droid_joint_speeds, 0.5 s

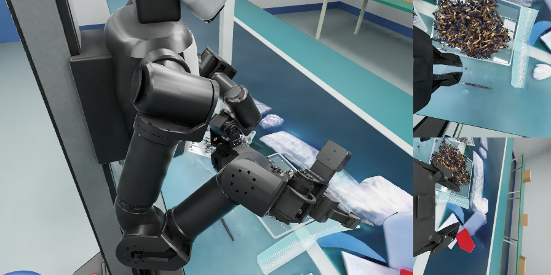R joints 20 -8 -27 -154 19 71 60, 372 -335 225, 77 21 -60, 27 -96 1, 92. L joints -51 15 -85 -106 109 72 63, 201 -78 46, 5 -23 -97, -96 -29 2, 14. Camera -92 -696 812, 25 75 -61, 95 -32 0

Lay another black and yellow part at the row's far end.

[0.00, 0.00, 0.00, 0.00, 0.00, 0.00, 0.00, 0.00, -0.03, 0.79, 0.10, -0.62, 0.28, -0.16, 0.14, 0.84]
